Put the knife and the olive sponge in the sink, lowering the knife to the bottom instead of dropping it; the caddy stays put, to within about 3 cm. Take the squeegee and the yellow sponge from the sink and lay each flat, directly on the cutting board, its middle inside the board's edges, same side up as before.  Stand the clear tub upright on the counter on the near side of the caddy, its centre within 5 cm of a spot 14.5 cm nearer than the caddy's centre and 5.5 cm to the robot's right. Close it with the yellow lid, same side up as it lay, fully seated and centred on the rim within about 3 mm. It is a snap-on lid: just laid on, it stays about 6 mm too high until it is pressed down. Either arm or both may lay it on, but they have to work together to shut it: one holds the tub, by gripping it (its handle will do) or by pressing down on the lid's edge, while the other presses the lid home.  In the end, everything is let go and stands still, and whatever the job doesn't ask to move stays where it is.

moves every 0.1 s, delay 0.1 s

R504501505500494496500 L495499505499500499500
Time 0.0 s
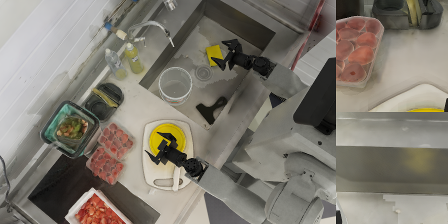C578 R554798392423537553556499583089e682788297 L481801288423537551556503583089e615788203

R509501511500488492500 L489496510499501498500
R517501522502480486500 L482493518499502498495
R522499531504476483500 L476488523498503498495
R523500530502469480500e547472613 L471488528497503496491
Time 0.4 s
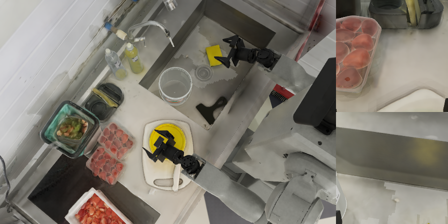C578 R558799395421545540543495590089e688787309 L478801292425541551557502582086e610790207

R528503535502463476500e550456632 L467486531497503496494
R534503542502458472500e550437651 L464485533497503496491
R540503548502452468500e547418668 L465485534498504496495
R546501556503448464500e540400679 L465485533497504496492
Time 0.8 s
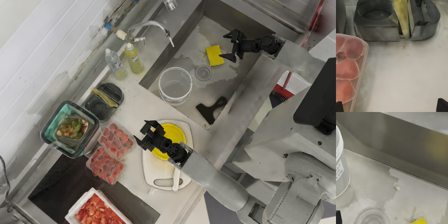C578 R562801399420556521518490598089e698781332 L465799305431550552561502579073e591796218

R550501560503443460500e531383687 L464485532497504496494
R552499562503442459500e522377683 L467485530497503496492
R555497566503441458500e512370679 L468486527498503496495
R556495567503443459500e505369670 L474487524498503497494e438492490
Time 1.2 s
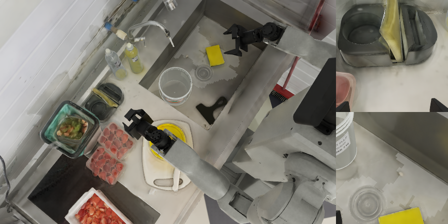C578 R565804403424565506498488599089e703773350 L455796315437557553564501576064e574797225

R557493568504446459500e498371659 L477489520498502497500e426485467
R557491566504449461500e493376645 L479493512496502498500e426481459
R556490565504453463500e489383630 L475494508495501498500e431480467
R554488564504458466500e487392615 L476492507496501499500e443481479
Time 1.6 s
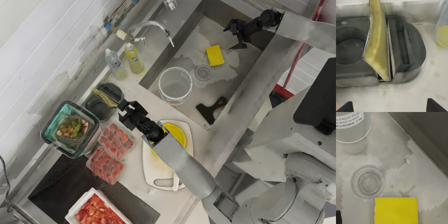C578 R568805407433574490473489596089e704762369 L451795324441560554567498574059e557795222

R551486561504463469500e485401599 L479490505e457485488
R547486556504469472500e486414583 L484491501498500501500
R541485551504474476500e487427567 L491494501
R534485544504480481500e488440552 L497498503e484493493
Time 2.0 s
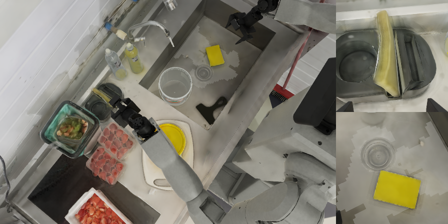C578 R575805414450583476450495587089e702748386 L444793325442562553567500574059e542790217

R526487537504485486500e490455537 L497497504500501499500e481491490
R515489526504491491500e494471522 L496496501
R504493514503498497500 L488491494
R498498502 L494494497
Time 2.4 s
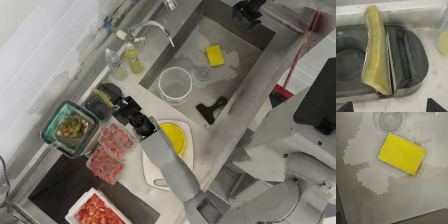C578 R583802425467591473437500578089e699735398 L445794327444563554568498573059e539788215

R501503496 L498497499
R501502497 L498497499
R501500498 L498497499
L498497499
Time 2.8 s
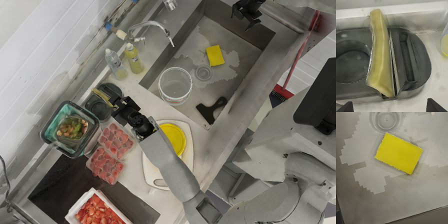C578 R583802425467591474437500578089e699735398 L444793327444563554568498573059e539788215

L499498499
hold
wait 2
L492508506499499499500
L484517512498498498500
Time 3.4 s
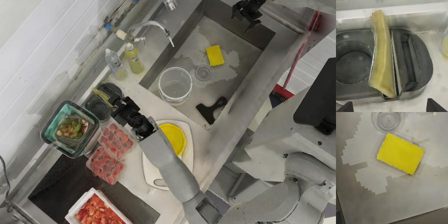C578 R583802425468591473437501578089e699735398 L444793327444563553568499573059e537788216

L475525519497498496500e475490518
L472527524497498496500e469487522
L476521522498499496500
L476514513498498498500
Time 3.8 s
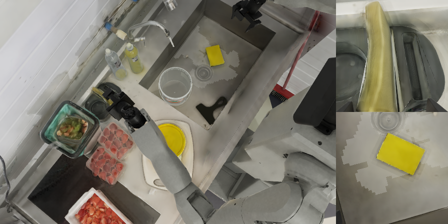C578 R583802424468591473437501578089e699735398 L436803334445568549566500575059e530785222

L486513511
L497512512e485491501
L500508509e485490495
L497504504
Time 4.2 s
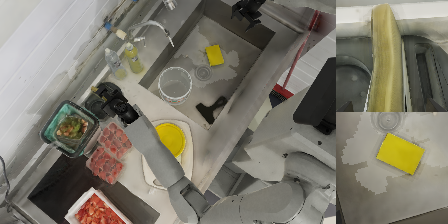C578 R583802424468591473437501578089e699735398 L432809338447570548566499575059e525782226

L488495496500499502460
L494498498500499501460
L500500501500500500464
L501501501500500500484
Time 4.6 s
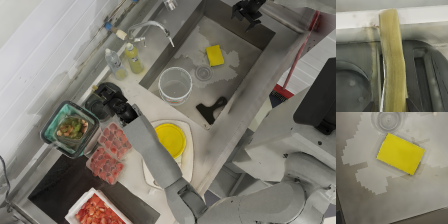C578 R583802424468591473437501578089e699735398 L429808338446570548566499576018e522781225

L501501500500500500491
L501501500500500500493
L500501501500500500493
L500500501500500500493
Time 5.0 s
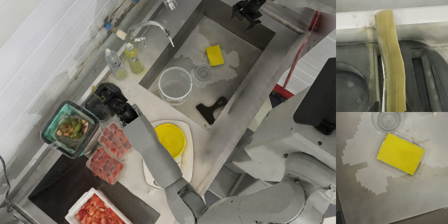C578 R583802424468591473437501578089e699735398 L429808338446570548566499576017e522781225

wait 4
L501486499503500503490
L502471498505500506490
L505453497509500511490
L506440496511500513490e498495472
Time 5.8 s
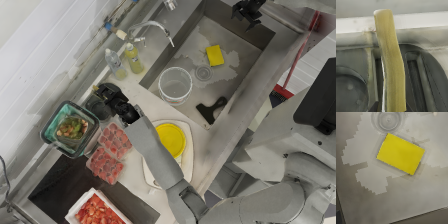C578 R583802424468591473437501578089e699735398 L431803338443565550566499575017e523781222

L523452498509503510490e500496471
L540471502505506505490
L560494508502508500490
L574509513500510497490
